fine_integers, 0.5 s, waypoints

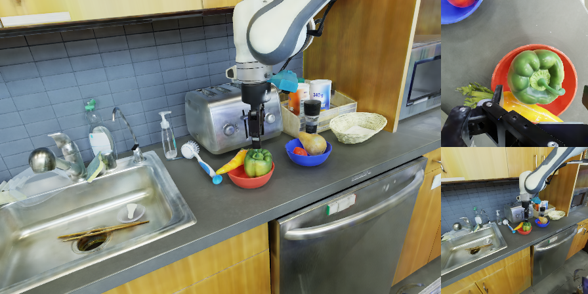R 519 237 123, -1 0 -100, -76 65 0, 87. Camera -33 604 423, 83 -37 -42, -46 -88 -11
51873,23718,12283,13024,-28507,9,8660

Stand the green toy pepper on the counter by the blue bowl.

52121,24077,5438,12540,-28799,-159,8660
